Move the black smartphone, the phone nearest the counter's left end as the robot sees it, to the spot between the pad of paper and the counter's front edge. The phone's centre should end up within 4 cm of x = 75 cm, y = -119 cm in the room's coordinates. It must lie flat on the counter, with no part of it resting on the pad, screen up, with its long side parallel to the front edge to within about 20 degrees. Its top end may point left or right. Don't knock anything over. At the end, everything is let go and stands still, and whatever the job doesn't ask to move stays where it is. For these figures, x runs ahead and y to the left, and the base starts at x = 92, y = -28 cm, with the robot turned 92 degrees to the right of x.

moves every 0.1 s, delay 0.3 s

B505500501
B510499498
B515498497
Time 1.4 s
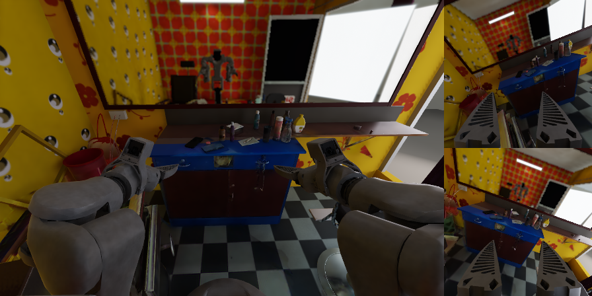C530 R560579361497538592594471515119e545602230 L445578363496538593594534490119e447605239 E500530

B519498496
B521497496
B522496495
B522496495
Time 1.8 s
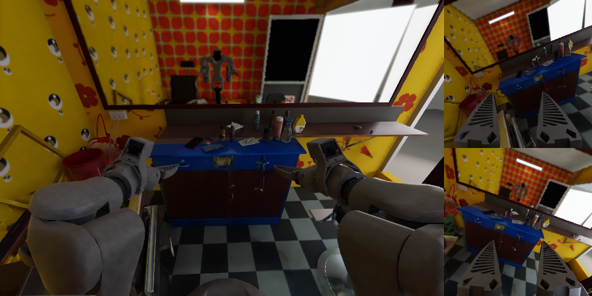C530 R560579361497538592594471515119e545602230 L445578363496538593594534490119e447605239 E500530

B522496495
B522496495
B522496495
B523496495
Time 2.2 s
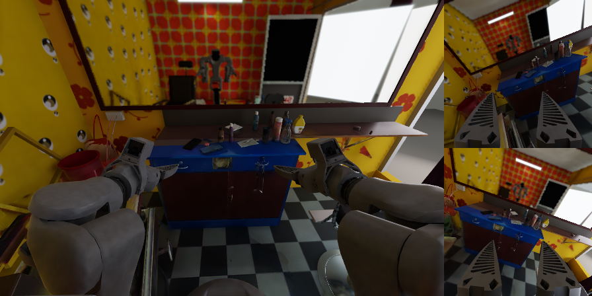C530 R560579361497538592594471515119e545602230 L445578363496538593594534490119e447605239 E500530

B523496495
B523496495
B523496495
B522496495
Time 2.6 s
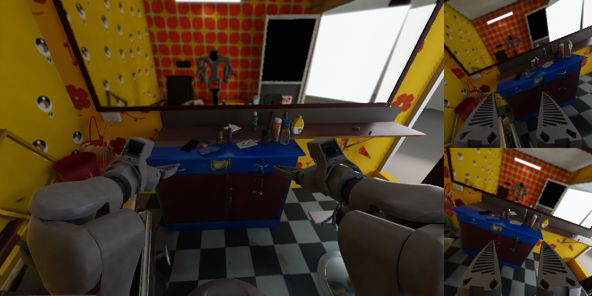C530 R560578361497538592594471515119e545602230 L445578363496538593594534490119e447605239 E500530

B522496495
B522496495
B522496495
B523496495
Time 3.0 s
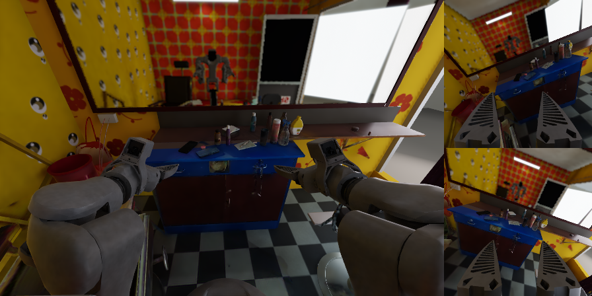C530 R560578361497538592594471515119e545602230 L445578363496538593594534490119e447605239 E500530

B523496495
B523496495
B523496495
B523496495
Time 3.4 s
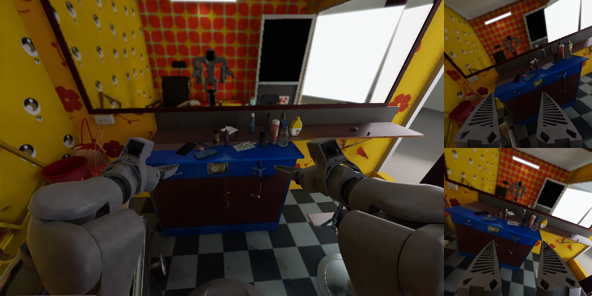C530 R560578361497538592594471515119e545602230 L445578363496538593594534490119e447605239 E500530

B522496495
B522496495
B522496495
B522496495
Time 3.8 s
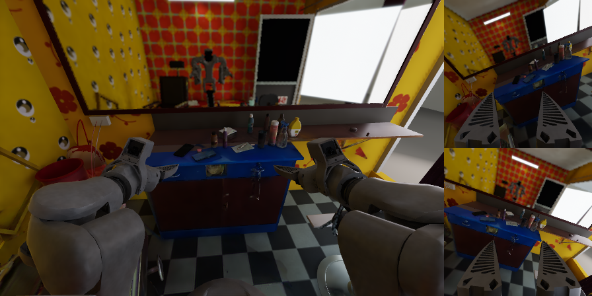C530 R560578361497538592594471515119e545602230 L445578363496538593594534490119e447605239 E500530

B523496495
B523496495
B523496495
B523496495
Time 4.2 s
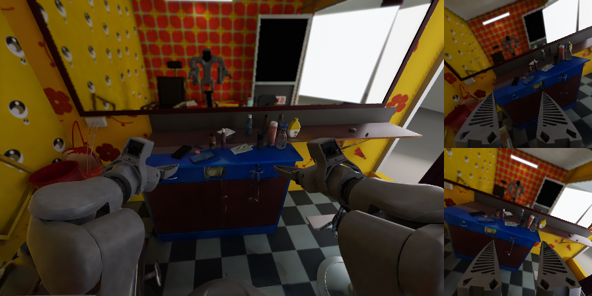C530 R560578361497538592594471515119e545602230 L445578363496538593594534490119e447605239 E500530

B522496495
B522496495
B522496495
B522497495
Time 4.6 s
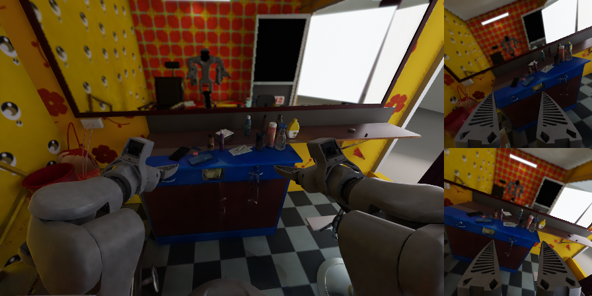C530 R560578361497538592594471515119e545602230 L445578363496538593594534490119e447605239 E500530

B523497495
B523497495
B523496495
B523496495
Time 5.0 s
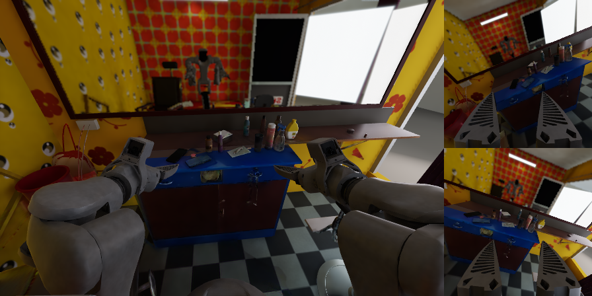C530 R560578361497538592594471515119e545602230 L445578363496538593594534490119e447605239 E500530

B523496495
B522496495
B522496495
B522496495
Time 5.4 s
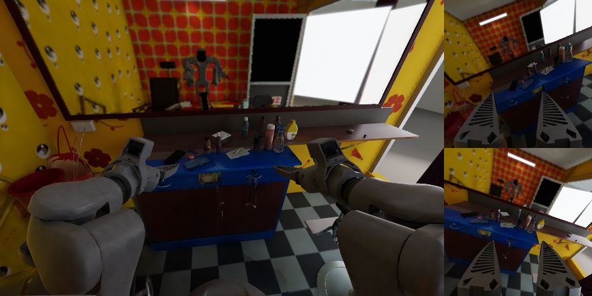C530 R560578361497538592594471515119e545602230 L445578363496538593594534490119e447605239 E500530

B522496495
B523496495
B523496495
B523496495
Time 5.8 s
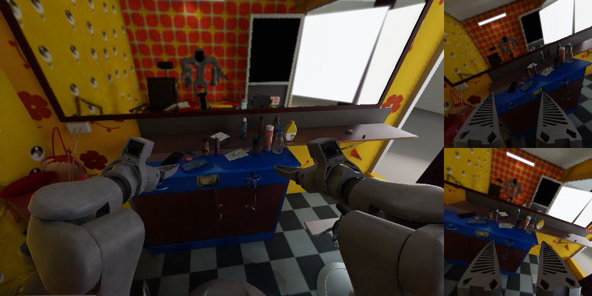C530 R560578361497538592594471515119e545602230 L445578363496538593594534490119e447605239 E500530

B523496495
B523496495
B522496495
B522497495
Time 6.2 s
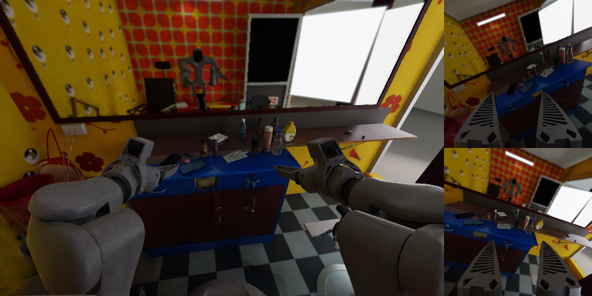C530 R560578361497538592594471515119e545602230 L445578363496538593594534490119e447605239 E500530

B522497495
B522497495
B523496495
B523496495
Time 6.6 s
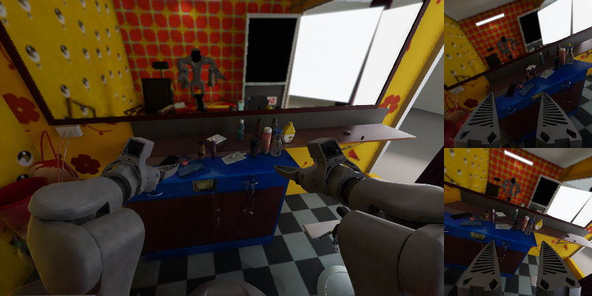C530 R560578361497538592594471515119e545602230 L445578363496538593594534490119e447605239 E500530

B523496495
B523496495
B523496495
B523496495
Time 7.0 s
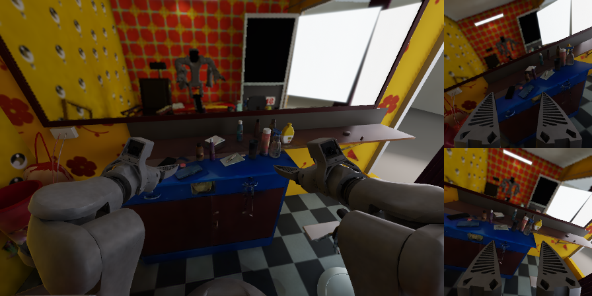C530 R560578361497538592594471515119e545602230 L445578363496538593594534490119e447605239 E500530

B522496495
B522496495
B522497495
B522497495
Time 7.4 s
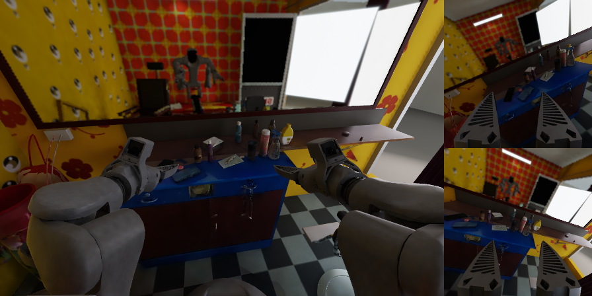C530 R560578361497538592594471515119e545602230 L445578363496538593594534490119e447605239 E500530

B523497495
B523496495
B523496495
B523496495
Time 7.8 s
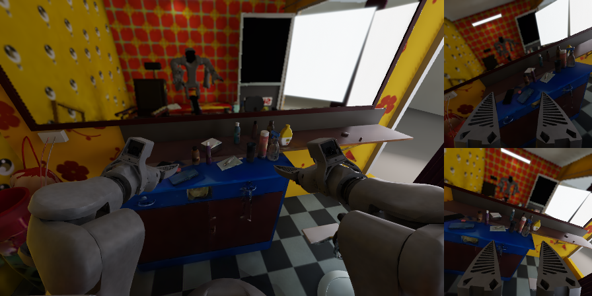C530 R560578361497538592594471515119e545602230 L445578363496538593594534490119e447605239 E500530

B523496495
B523496495
B523496495
B522497495
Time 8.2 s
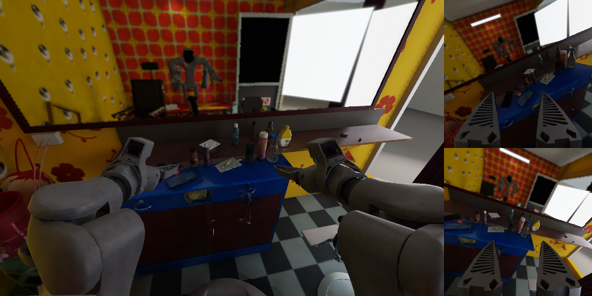C530 R560578361497538592594471515119e545602230 L445578363496538593594534490119e447605239 E500530

B522497495
B522497495
B522496495
B523496495
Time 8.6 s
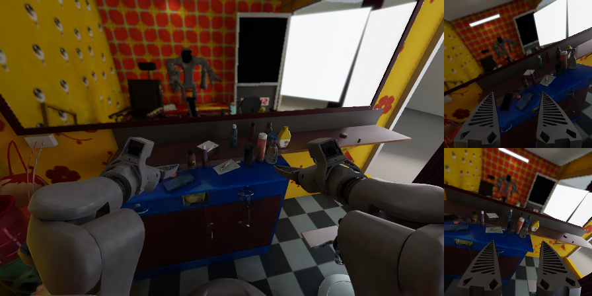C530 R560578361497538592594471515119e545602230 L445578363496538593594534490119e447605239 E500530

B523496495
B523496495
B523496495
B523497495
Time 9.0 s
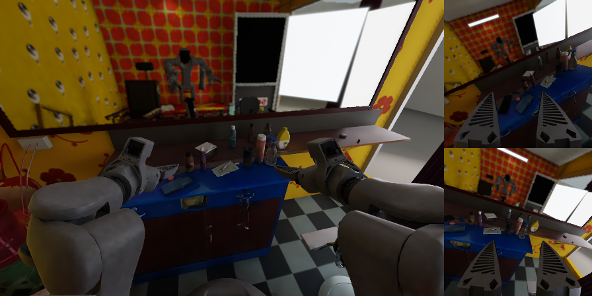C530 R560578361497538592594471515119e545602230 L445578363496538593594534490119e447605239 E500530

B523497495
B522497495
B522496495
B522496495
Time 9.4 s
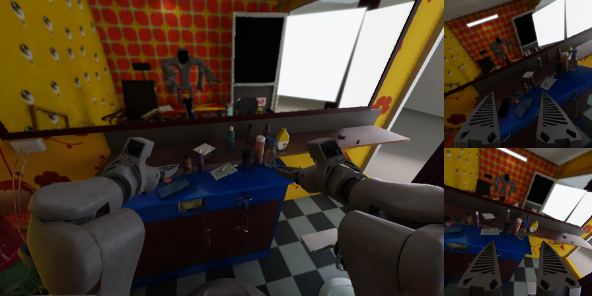C530 R560578361497538592594471515119e545602230 L445578363496538593594534490119e447605239 E500530

B522496495
B523496495
B523497495
B523497495
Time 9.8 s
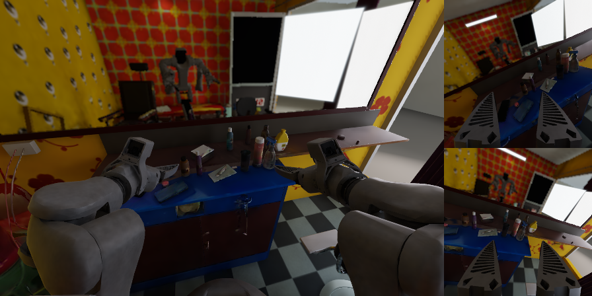C530 R560578361497538592594471515119e545602230 L445578363496538593594534490119e447605239 E500530

B523497495
B523496495
B523496495
B523496495
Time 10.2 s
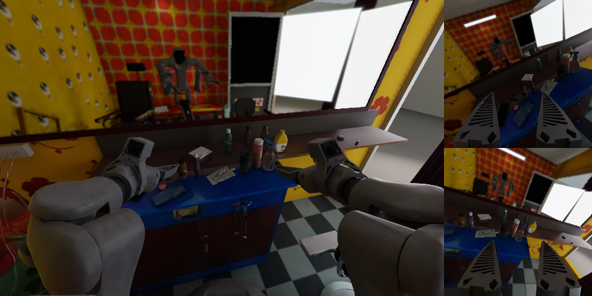C530 R560578361497538592594471515119e545602230 L445578363496538593594534490119e447605239 E500530

B523496495
B522497495
B522497495
B522497495
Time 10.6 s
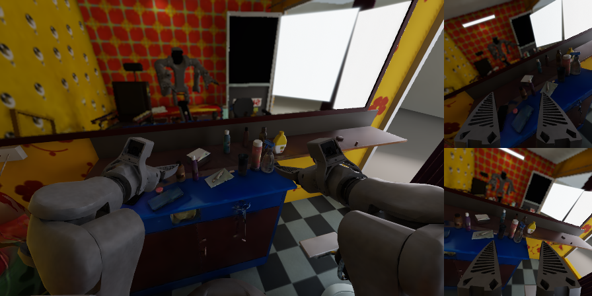C530 R560578361497538592594471515119e545602230 L445578363496538593594534490119e447605239 E500530

B522497495
B523496495
B523496495
B523496495
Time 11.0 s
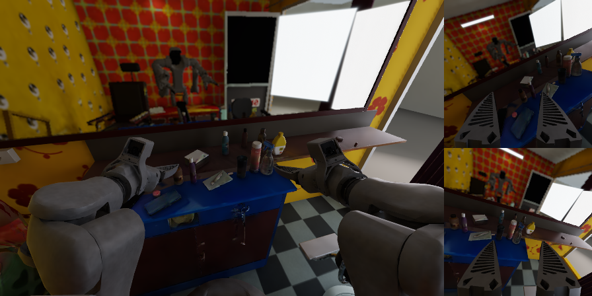C530 R560578361497538592594471515119e545602230 L445578363496538593594534490119e447605239 E500530

B523496495
B523497495
B523497495
B523497495
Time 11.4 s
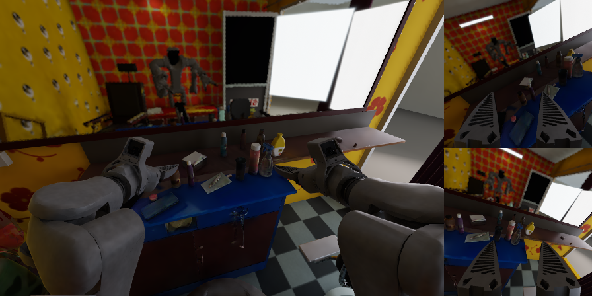C530 R560578361497538592594471515119e545602230 L445578363496538593594534490119e447605239 E500530

B522497495
B522496495
B517497496
B513498498
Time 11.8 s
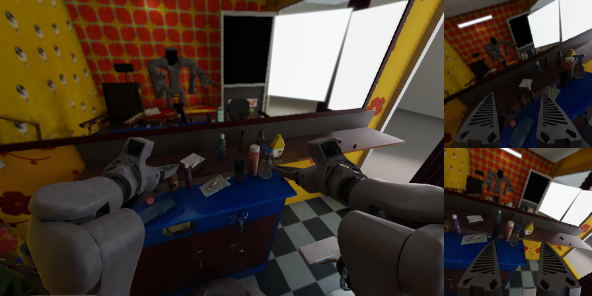C530 R560578361497538592594471515119e545602230 L445578363496538593594534490119e447605239 E500530

B508499499
B505499499
hold
hold
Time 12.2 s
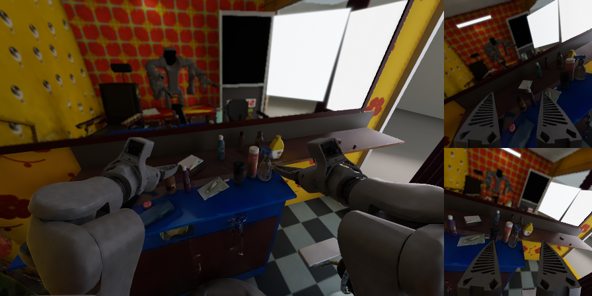C530 R560578361497538592594471515119e545602230 L445578363496538593594534490119e446605238 E500530

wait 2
L497504504499501501500
L493507507498503501500
L487514518496508503500e491500507
L480520527494512505500e461496515
L477525532491515505500
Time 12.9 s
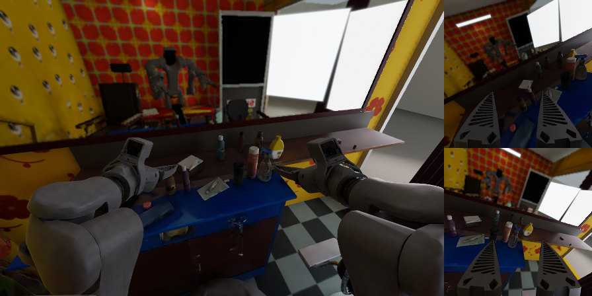C530 R560578361497538592594471515119e545602230 L444579363497539592594534489119e444604239 E500530

L471525535489515506500
L462527538485515506500
L459528540482515504500
L456523537478513502500
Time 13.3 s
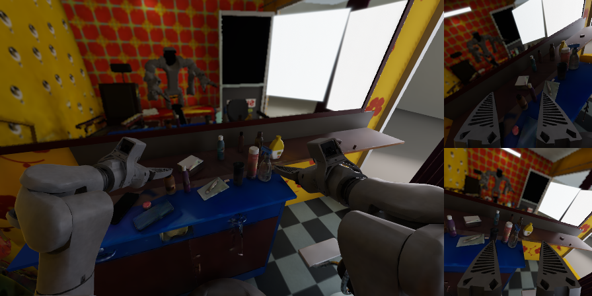C530 R560578361497538592594471515119e545602230 L437589373511548587588535469119e424599245 E500530

L458518535476511500500
L459509528476506499500
L462501523476502498500
L466491518480498498500
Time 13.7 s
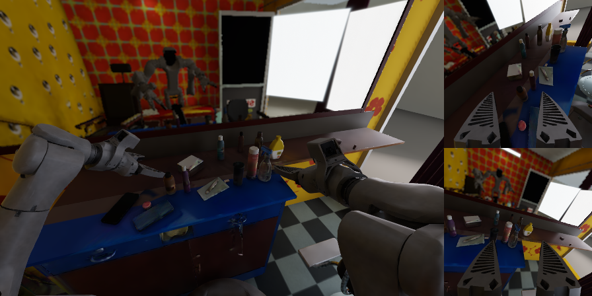C530 R560578361497538592594471515119e545602230 L427603386529571564577522441119e394576261 E500530

L468481517485495497500
L477478514488495496500
L484479512489495496500
L486478511491494497500
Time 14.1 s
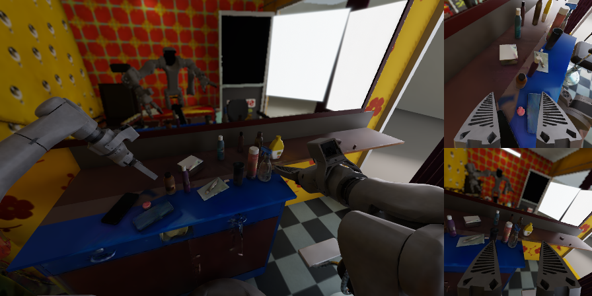C530 R560578361497538592594471515119e545602230 L418613390534588533574496433119e386543282 E500530

L489478510492493497500
L493483506491493498500
L493484505491493498500e537456534
L493485505493492499500
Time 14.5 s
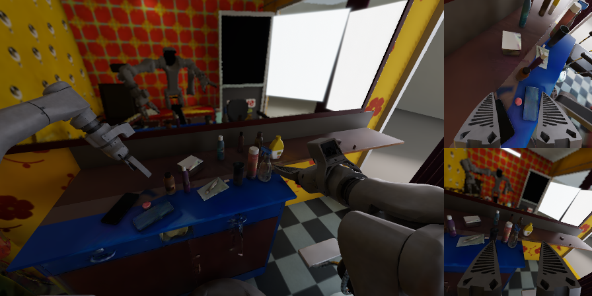C530 R560578361497538592594471515119e545602230 L412613389536592518578481440119e390524295 E500530

L490487505494491500500
L481503494494486505500
L471515487495482510500
L467527479497484511500
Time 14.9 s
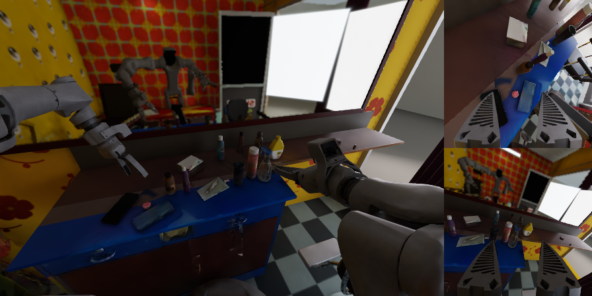C530 R560578361497538592594471515119e545602230 L408614386537593505583470453119e403510307 E500530

L468530480501488511500e466504471
L471530483503491511500
L472527485504492512500
L476524486504494510500
